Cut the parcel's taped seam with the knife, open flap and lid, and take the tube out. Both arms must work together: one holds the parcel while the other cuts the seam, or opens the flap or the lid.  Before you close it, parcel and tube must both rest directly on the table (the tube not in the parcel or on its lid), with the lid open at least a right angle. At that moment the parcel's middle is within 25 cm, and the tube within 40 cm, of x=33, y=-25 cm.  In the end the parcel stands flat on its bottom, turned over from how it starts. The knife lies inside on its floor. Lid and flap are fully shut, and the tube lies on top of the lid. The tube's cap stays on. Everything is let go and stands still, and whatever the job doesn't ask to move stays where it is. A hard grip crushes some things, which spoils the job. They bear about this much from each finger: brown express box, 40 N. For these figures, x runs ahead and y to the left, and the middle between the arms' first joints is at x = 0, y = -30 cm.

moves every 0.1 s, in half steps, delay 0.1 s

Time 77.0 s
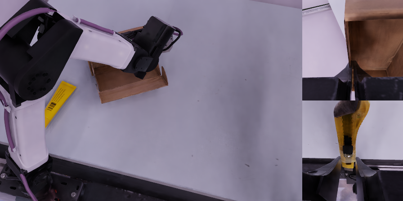C559 R584619332508595531597500476024 L473659398470546584514589457002

R499504496
R500504498
R497504497
R497504497
R498502499
R500502498
hold
R499502496
R498502499
R498502499
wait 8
L517492484490492492499
L533484467480484484499
L549482455471478476499
L561482446470474472499
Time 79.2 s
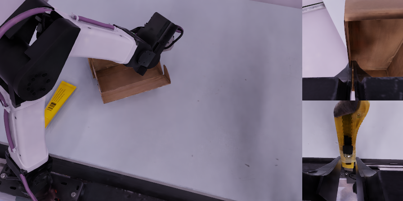C559 R584619332507595531597500476024 L475659396469553579520585451002

L558494442469472473499
L549508438465470476499
L546516435466470478499
L550516436468470477499
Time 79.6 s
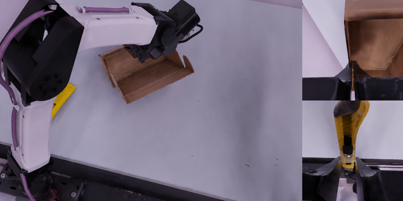C559 R584619332507595531597500476024 L485657388470571564539571441002

L557516438469470475499
L561516439469472473499
L564518441470472472499
L566520440470474472499
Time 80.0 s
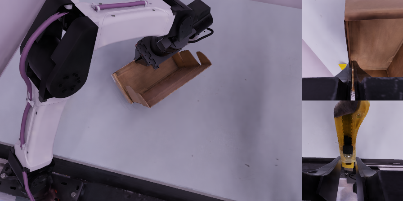C559 R584619332507595530597500476024 L492660378472585545556553436002

L570524441470474472499
L572528441470476472499
L576530442470476470499
L578532441472476470499
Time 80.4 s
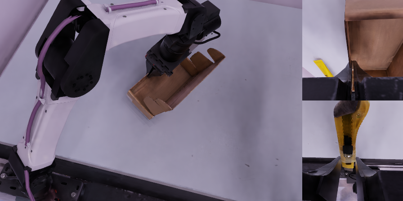C559 R584620332507595530597500476024 L500664368478594526571533438002

L583536442471476468499
L585538444471476468499
L569528464481484474499
L565534471485486475499
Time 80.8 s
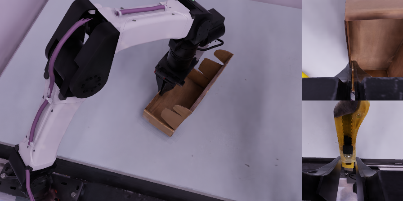C559 R584620332507595530597500476024 L508670357487599507582514445002

L566540477490488476499
L557542488495492479499
L542544496499498486499
L530536505504502491499
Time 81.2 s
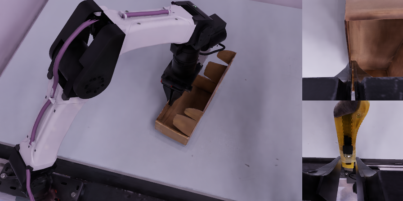C559 R584620332507595530597500476024 L514673352495600497587503451002

L526524512506506492499
L522518515509506494522
L520516514507506496522
L518516514507506496519
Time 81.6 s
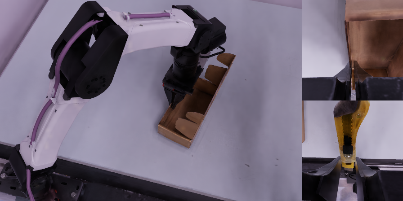C559 R584620332507595530597500476024 L515675351497600496588501453013

L518516514507508496500
L516512513507508496500
L511508512508506498500
L506502509506506499500
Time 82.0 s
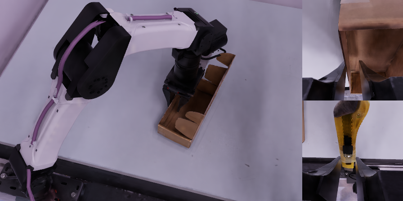C559 R584620332507595530597500476024 L517677351498600497588500452023

L500474506
L492450502
L491426498
L489408497
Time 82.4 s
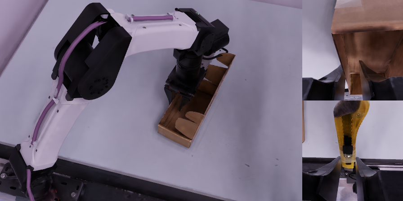C559 R584620332507595530597500476024 L518676352499600498587500450023

L493416498495500487495
L496430501487500474495
R471498501504504499490 L499444504483498465491
R441496504506506500490 L501456504480498462494
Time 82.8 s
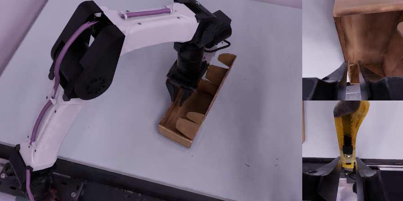C559 R583620332507595530597500476024 L518670352503600496586495449018

R421494507510508500490 L501466506481498464500
R412490510513512501490 L509468504482498461500
R417488512514518499490 L517466502482500459500
R424486517516522498490 L517464502484500459500
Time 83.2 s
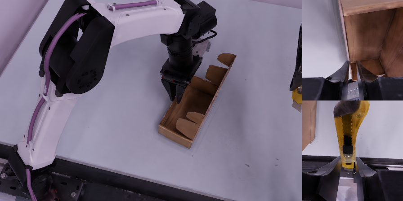C559 R571619331506595532597502477024 L517669352515598486585480452013

R423486521516522498490 L518460506483500457493
R422488519516524498490 L516460506483500455493
R424488519516522498490 L516460504483500457500
R423490521516522498490 L517462504482500453496
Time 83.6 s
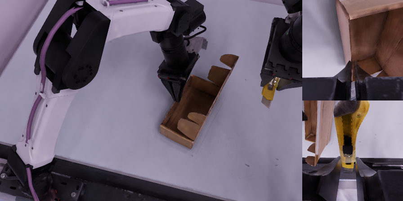C559 R556618333507593537596504471024 L519669353529593477582464455003

R424492525514522499490 L519462503482500451500
R440494523514520497490 L519462503485500454500
R441498529511518495490 L521466501484500452498
R446500532511518495490 L520470499482500451498
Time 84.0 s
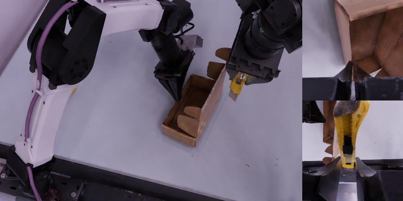C559 R543618336507591541594508466024 L519669354542585469576448460003

R458498531511514495490 L520470497485500454498
R464502530509512494490 L516472500486500458498
R473502523507510494490 L516474498486500462498
R473496525509510494490 L516476498487500464498
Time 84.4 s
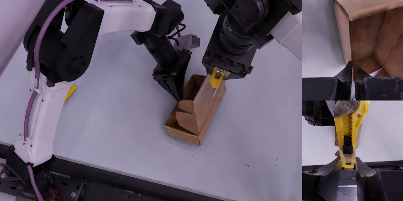C559 R534619340509590543592509462024 L521669353555576464567435465003

R476498520507508494490 L512478499487500466498
R483500515506506492490 L510480500488500470498
R496498509504506493490 L506480500490500476498
R505498505504504493490 L506486499491500480498
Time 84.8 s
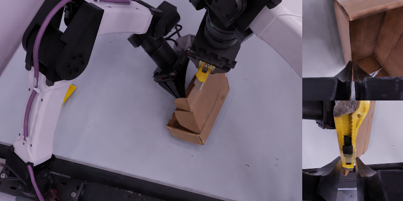C559 R528619344510589544591510460024 L522669353562569462561428467003

R509496502504504493490 L504494499490500484498
R511494501504502493490 L501498498490498486498
R511494501504502493490 L500502498491498488498
R509494502504502493490 L498506500493498489498
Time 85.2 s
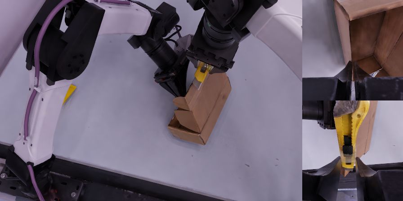C559 R528619344510589544591510459024 L523669353564566461557425468003

R507496502504502493490 L499508502494498493498
R504496501 L497506503494498493498
L497506503497498495498
L497504503497498495498
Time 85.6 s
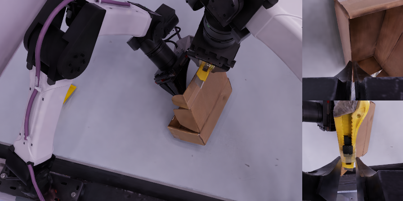C559 R529618344513588546591508458024 L523670353565564460556423469003

L495504503
L495502503
L495502503
L495502503
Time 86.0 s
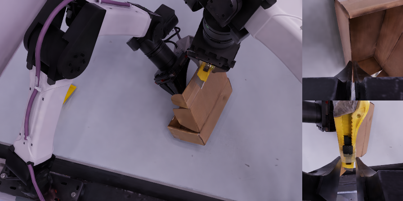C559 R530619344514588546591507458024 L523670353566563460555423469003

L497502503
L496502501
hold
hold
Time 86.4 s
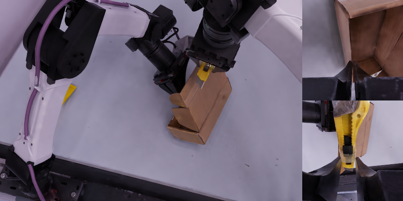C559 R530619344514588546591507458024 L523670353567562459554421470003

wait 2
R498484500502500508490
R498468500505500511490
R498468500505500511490
R499478496502498510490
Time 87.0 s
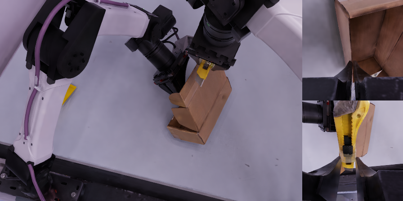C559 R529616345513587548590510458024 L523670353568561459554421471003

R500490494500498506490
R502496491 L500508500500500502514
R502494493 L503512497500500502508
R502494493 L509514494500500502511
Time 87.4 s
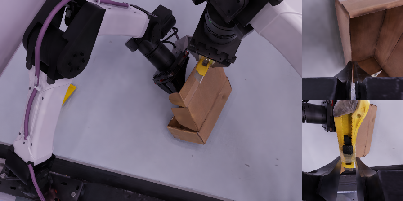C559 R529615345511587549590512459024 L523670353567562459554421471008

R502494493 L518508491
R505494495 L518502491
R505494497 L523498492500500498508
R504496499 L526496487498500499507
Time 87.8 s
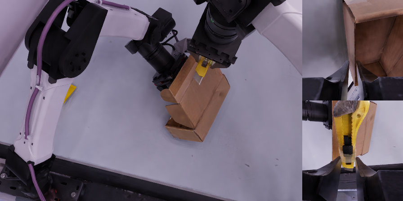C559 R528615344509587548590513459024 L523673353567563461555422470015

L529496483498500499505
L532494480498502499507
L532494480498502499507
L529494483498500499505
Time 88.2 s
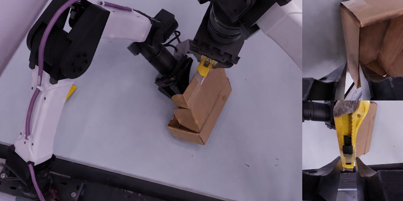C559 R529614344509587548590513459024 L524673353567563461556423470024

L523492486
L518492489
L516492490
L516492490
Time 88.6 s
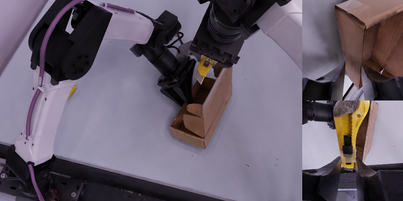C559 R529614344509587548590513459024 L526674352567563461556423470027

L514492490
L512492491
L509492494
L503492497
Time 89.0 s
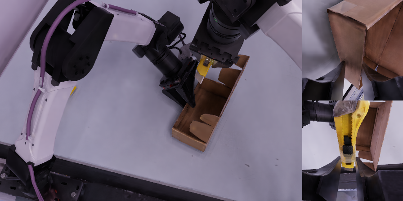C559 R529614344509587548590514459024 L527674351567563460556422470027

L502494500
L502494500
L502494500
L502494500
L502494500
L502494500
L502494500
L502494500
L502494500
L502494500
L502494500
L502494500
L502496500
L500494500
L500496500
L500496500
L500496500
L500496500
L500496500
R517526492494498491490 L500496500
R533550484490496484490 L500496500
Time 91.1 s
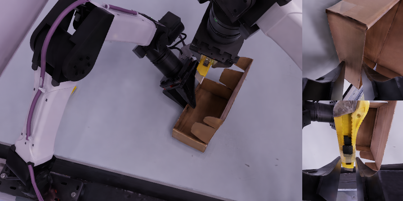C559 R529615344509587548590513459024 L527673350567563460556422471027

R548568478488494476490
R545562483492494475490
R537550493499496478490
R525530500504496484490
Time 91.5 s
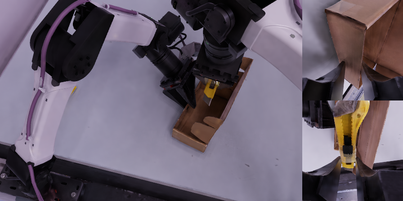C559 R534629340520591537592496461024 L527673350567563460556422471027

R523538501502498483490
R524544498500498482490
R535542491500500482490
R544538485500500484490
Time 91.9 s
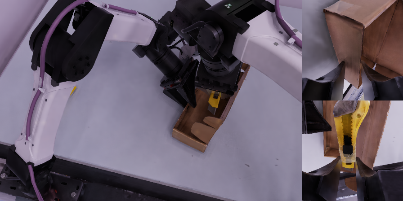C559 R538638339528590534592486462024 L528673350567563460555422470027

R549524482504500491490
R553508481510500500490
R553494483517500510490
R556490484519500518490
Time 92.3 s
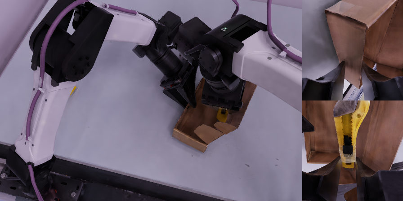C559 R544647335532589531591480464024 L528673350567562460555422471027

R549498488520500522490
R538504488518498524490
R516502496513496519490
R499496502510496516490
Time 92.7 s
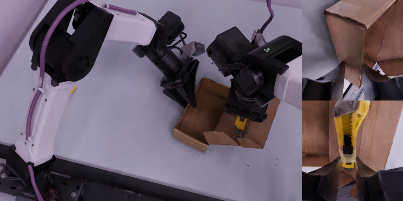C559 R554648331527589538591489461024 L528673350567562460555422471027

R464476521507496511490
R443462529502496510490
R449462525502498508490
R440482525496494509490 L487490507
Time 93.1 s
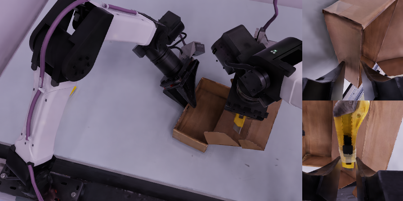C559 R551647334523588541592494462024 L528673350567562460555422471027

R446512513488492509490 L475476515
R438536517480488511490 L465464523
R433544521479484514490 L462456530
R444530514485486514490 L471460532
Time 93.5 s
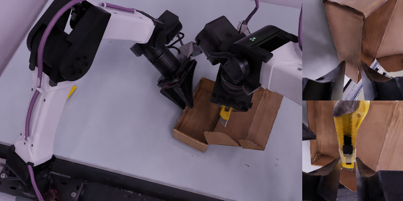C559 R544650338520591537594493466024 L525671350566563459557422472027

R446520515490484517490 L481482523
R449510517494486516490 L490504511503500497500
R448510521494486516490 L494516508
R451512520493486514490 L496520507502498500500
